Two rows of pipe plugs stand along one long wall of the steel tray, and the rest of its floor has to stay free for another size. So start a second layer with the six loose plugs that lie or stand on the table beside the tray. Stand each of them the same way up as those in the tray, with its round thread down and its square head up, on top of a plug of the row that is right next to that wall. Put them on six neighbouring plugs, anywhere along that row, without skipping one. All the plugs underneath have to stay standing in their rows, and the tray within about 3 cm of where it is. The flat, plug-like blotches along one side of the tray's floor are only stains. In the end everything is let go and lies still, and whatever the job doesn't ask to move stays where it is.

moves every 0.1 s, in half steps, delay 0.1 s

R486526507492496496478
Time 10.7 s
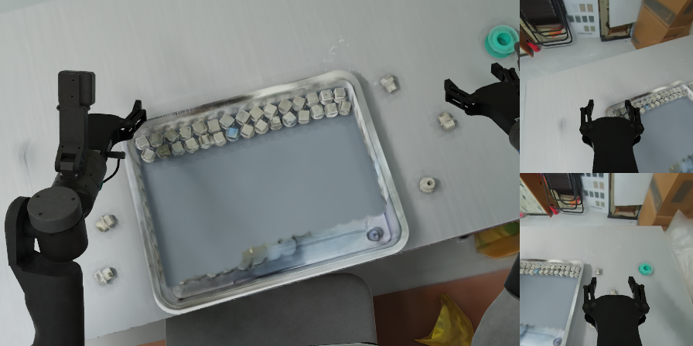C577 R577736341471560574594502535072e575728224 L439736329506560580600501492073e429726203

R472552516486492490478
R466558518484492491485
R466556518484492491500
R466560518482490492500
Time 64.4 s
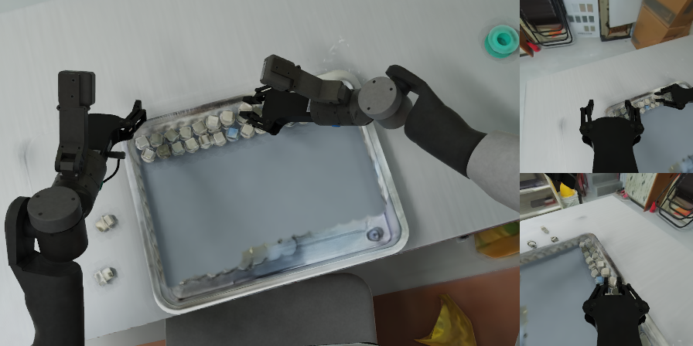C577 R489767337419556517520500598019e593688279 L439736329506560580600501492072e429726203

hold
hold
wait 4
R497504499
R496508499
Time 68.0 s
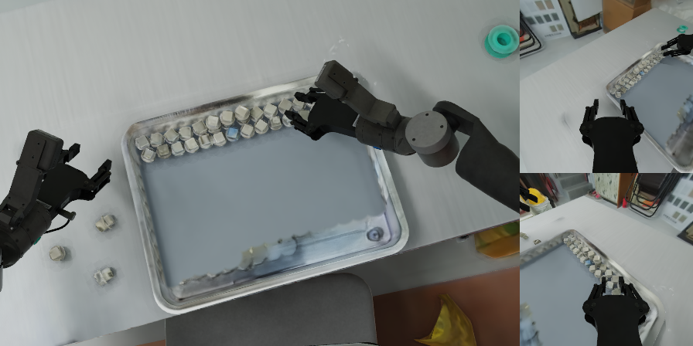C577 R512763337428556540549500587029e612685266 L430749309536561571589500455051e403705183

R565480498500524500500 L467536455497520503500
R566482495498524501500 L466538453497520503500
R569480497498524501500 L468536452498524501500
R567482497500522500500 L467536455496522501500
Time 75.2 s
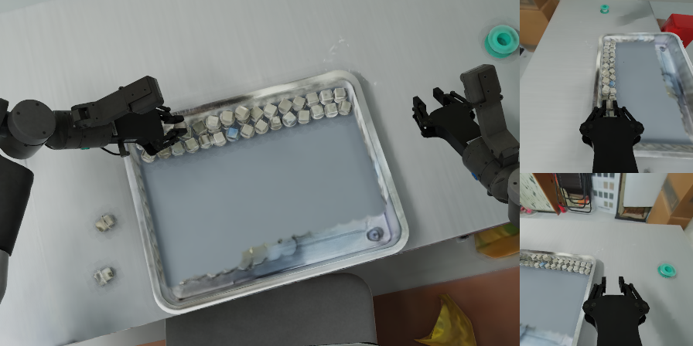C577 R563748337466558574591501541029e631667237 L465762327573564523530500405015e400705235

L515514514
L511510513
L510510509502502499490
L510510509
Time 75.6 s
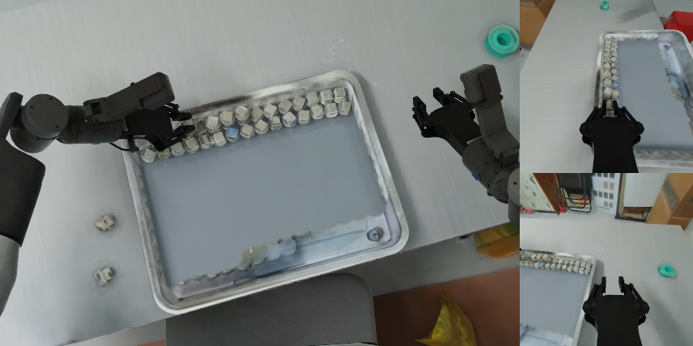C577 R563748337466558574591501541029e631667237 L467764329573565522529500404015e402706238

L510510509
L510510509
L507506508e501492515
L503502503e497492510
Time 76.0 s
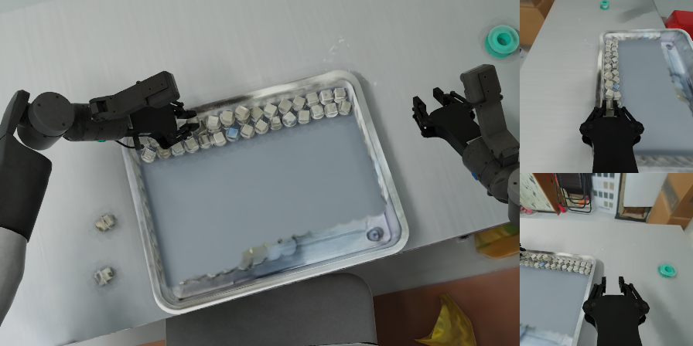C577 R563748337466558574591501541029e631667237 L469766331574564522529500404015e403706240

hold
hold
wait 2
L503506501
L503510503
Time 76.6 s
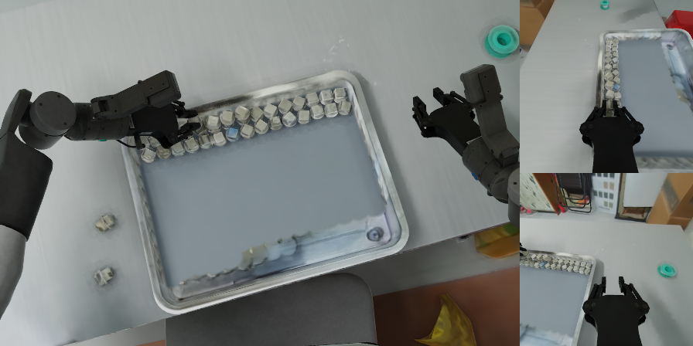C577 R563748337466558574591501541029e631667237 L469767331573564522528501404015e403706241

L505514502
L505514502
L507512502
L505506502
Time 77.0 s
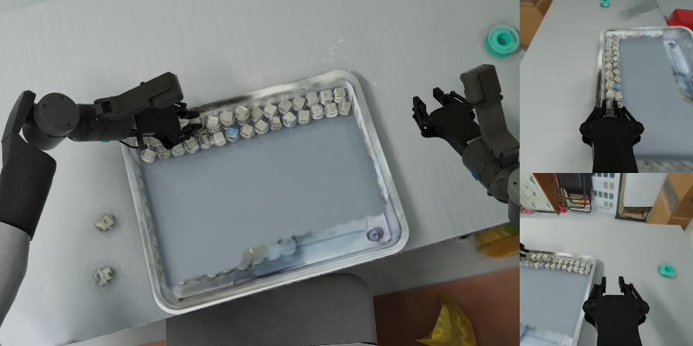C577 R563748337466558574591501541029e631667237 L470769331573564522529501404015e404706241

hold
hold
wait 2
L500500500500502500514
L500500500500502500513
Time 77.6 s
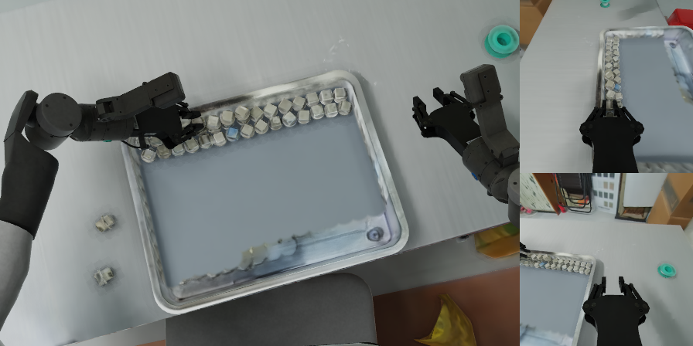C577 R563748337466558574591501541029e631667237 L470769332573564522528501404015e405707241

L500500500498500501510
hold
hold
hold
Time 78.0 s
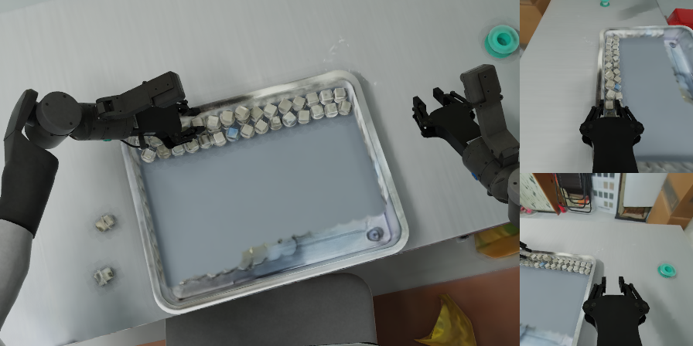C577 R563748337466558574591501541029e631667237 L470769332573565521528500404026e404706242

hold
L498484494501502502500
L495466491499504504500
L480452473497510514524
L468446458495514521524
L462458448497518527516
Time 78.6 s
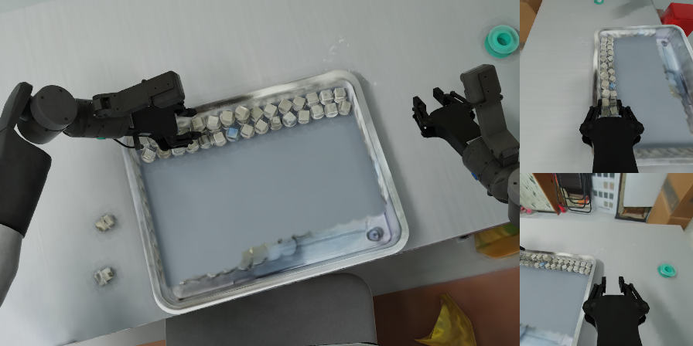C577 R563748337466558574591501541029e631667237 L467761326569571515522499402047e400702241

L461472444497520529500
L461484439496522529500e458444496
L459490440498522530500e459442498
L458496441499520532500
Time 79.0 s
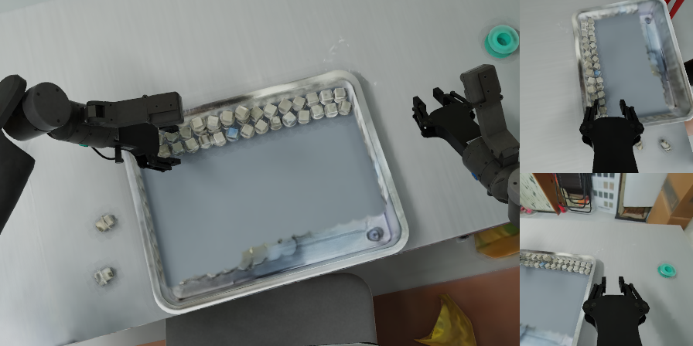C577 R563748337466558574591501541029e631667237 L459758314554584504507500400049e392693239

L459498440500520530500
L461498439500522530500
L461500439500520530500e473452490
L464500441502520529500e473448490
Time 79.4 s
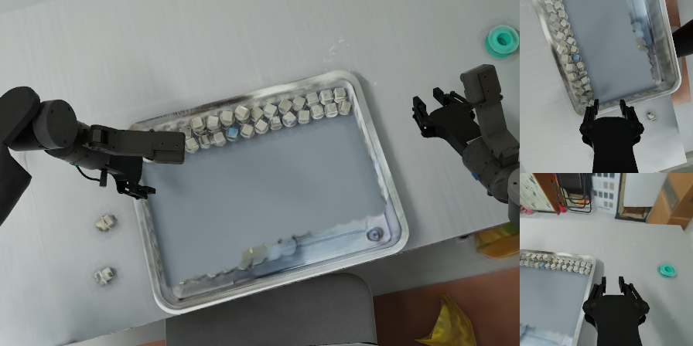C577 R563748337466558574591501541029e631667237 L451758302534594497492500400049e387685236

L458502441504520530500
L459504440506522530500
L463504437506522530500
L464508436506520528500
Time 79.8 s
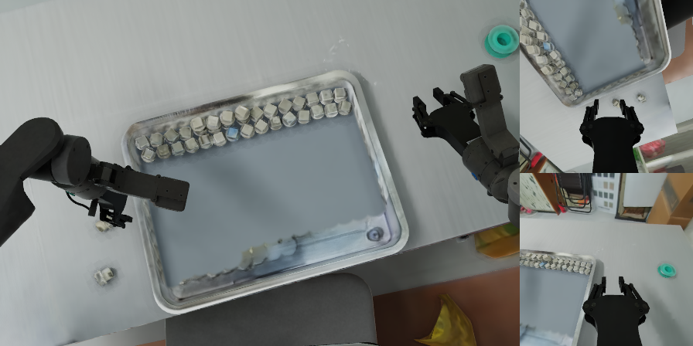C577 R563748337466558574591501541029e631667237 L442759291512599498477501403049e382677233

L464510436506520528500e485464482
L479506459504558516500e490466495
L493500486501596504500
L496498501503606501500
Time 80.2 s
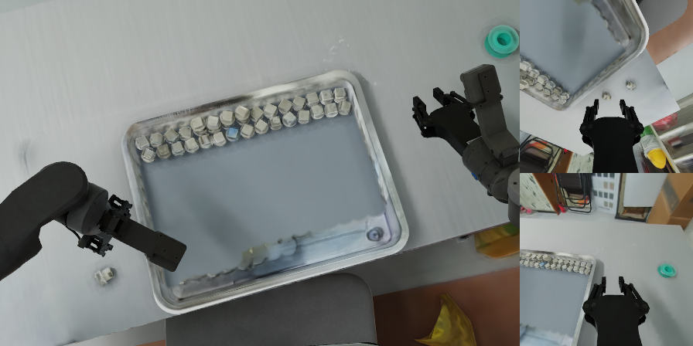C577 R563748337466558574591501541029e631667237 L438760282501600500447500415049e381673231

L494500502501606502500
L497500499498606501500
L499500503500606500500
L499500503500606500500
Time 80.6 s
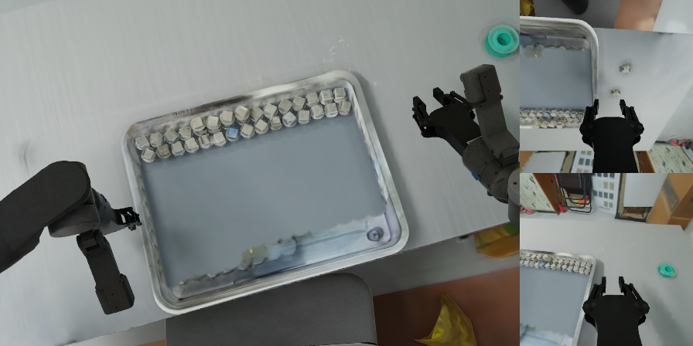C577 R563748337466558574591501541029e631667237 L438760283500600500401500489049e381671233

L500500500500606500500
L500500500500608500500e502494512
L499498498498606501500e503434539
L487504475504568494500
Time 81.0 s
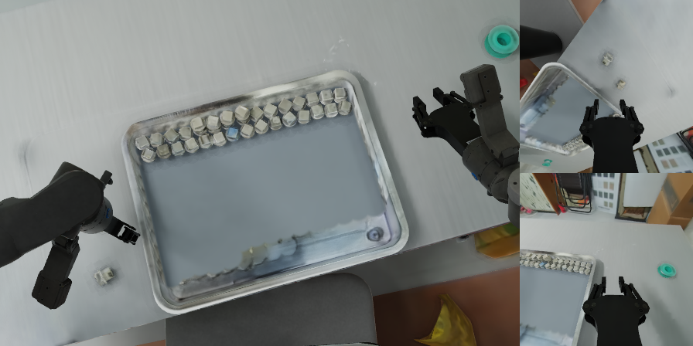C577 R563748337466558574591501541029e631667237 L438761283501600501415500552049e381670233

L467506455513546489500e473438425
L457516433517534481500e469448377
L460520423517528477500e475460354
L466526423515524476500e487474356
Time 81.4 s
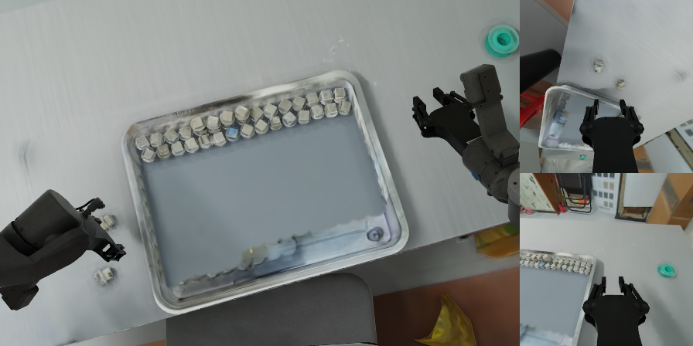C577 R563748337466558574591501541029e631667237 L434762279509599510433499574049e378661224

L470530428512518479500e498480382
L474526446506510487500
L485524469504506492500
L489524481502504495500
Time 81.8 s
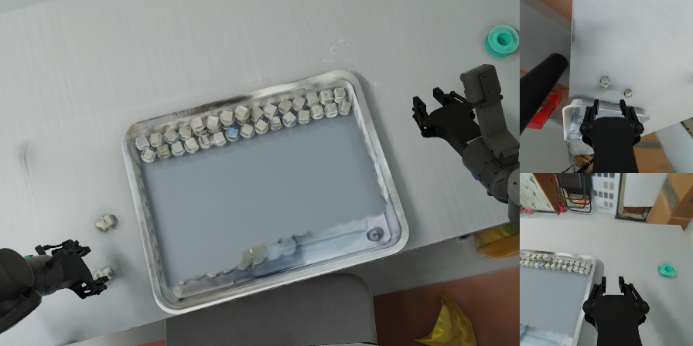C577 R563748337466558574591501541029e631667237 L428768268524596517443500582049e377657204

L490524484501502496500
L491520486501502496500
L493516487
L493514487501500497500
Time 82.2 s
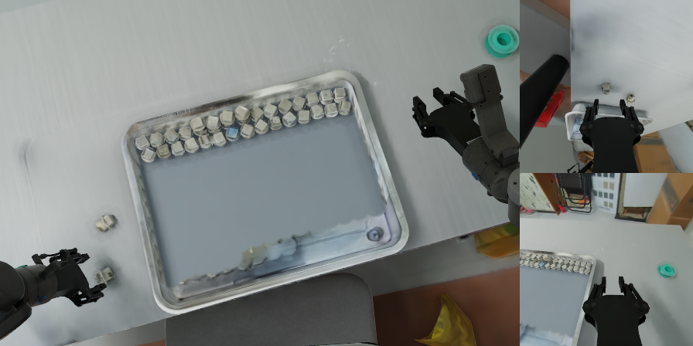C577 R563748337466558574591501541029e631667237 L427771266526595518445500583049e377657203

L495514491501502497500
L492514490501502497500
L495512491
L495506493
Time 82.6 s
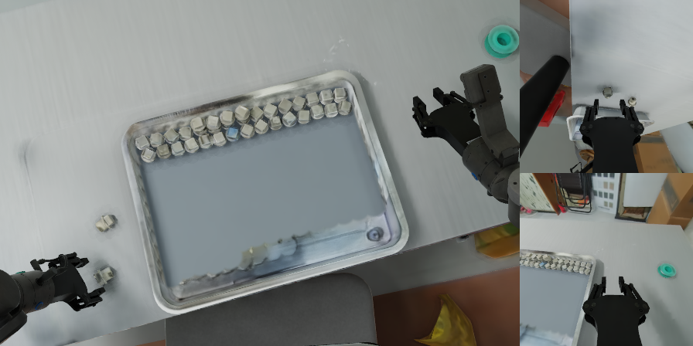C577 R563748337466558574591501541029e631667237 L426774264529594518446500584049e377656202

L497502499
hold
hold
L500514500499500498495
L502524499499500498495
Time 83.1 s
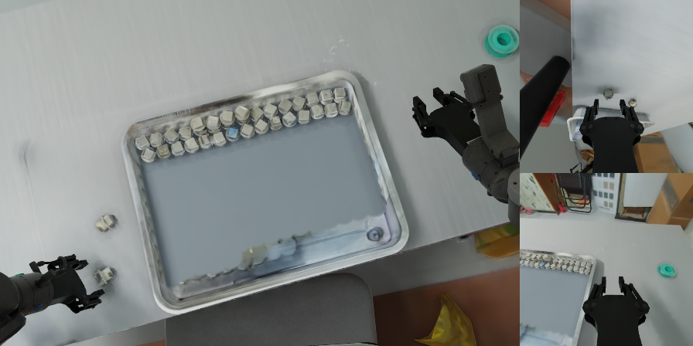C577 R563748337466558574591501541029e631667237 L426775264529594519446500584048e377657203

L501528496
L501522496
L501516497
L501514497
